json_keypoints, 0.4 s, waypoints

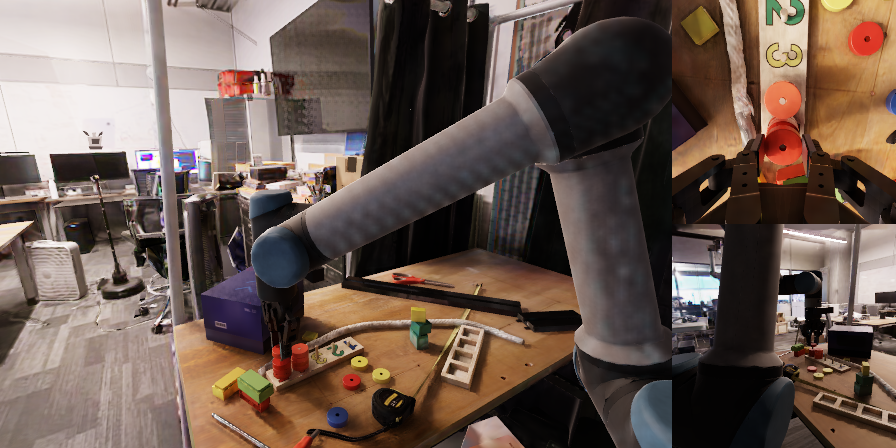R 559 159 81, 0 0 -100, -99 16 0, 33. Camera 48 473 471, 71 -66 -24, -68 -73 -3
{"arm": {"points": [559.3, 158.9, 201.1, 585.4, 154.7, 81.1, 533.4, 163.0, 81.1]}}

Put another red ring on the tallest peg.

{"arm": {"points": [559.4, 158.9, 184.9, 593.8, 153.4, 64.9, 525.1, 164.3, 64.8]}}
